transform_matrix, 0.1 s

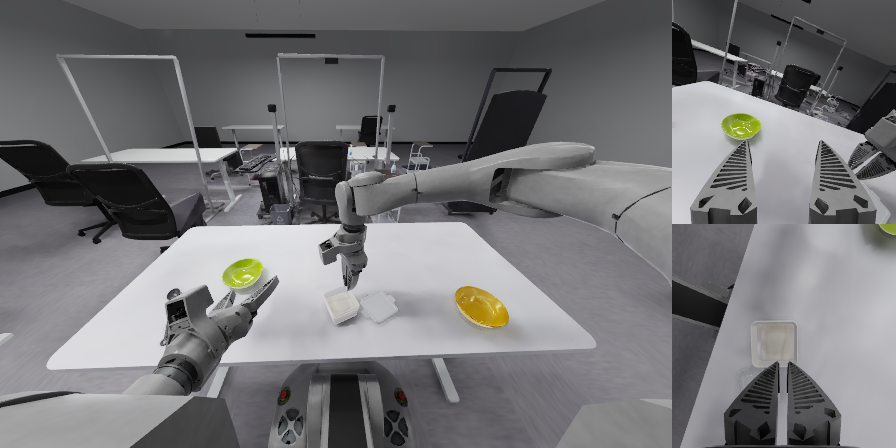R 307 -14 92, 1 0 -100, 91 41 0, 14. L 215 250 194, 93 -2 -37, 11 -94 33, 119. Base. Camera -114 27 615, 84 1 -55, 1 -100 0
right matrix: -0.410 0.912 0.006 0.307 0.912 0.410 -0.001 -0.014 -0.003 0.005 -1.000 0.092; gripper: 0.014
left matrix: 0.359 0.108 0.927 0.215 0.344 -0.939 -0.024 0.250 0.867 0.328 -0.374 0.194; gripper: 0.119
base: 0.000 0.000 0.000

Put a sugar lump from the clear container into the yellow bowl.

right matrix: -0.420 0.908 -0.002 0.295 0.908 0.420 -0.002 0.000 -0.001 -0.003 -1.000 0.079
left matrix: 0.359 0.108 0.927 0.215 0.344 -0.939 -0.023 0.250 0.868 0.327 -0.374 0.194
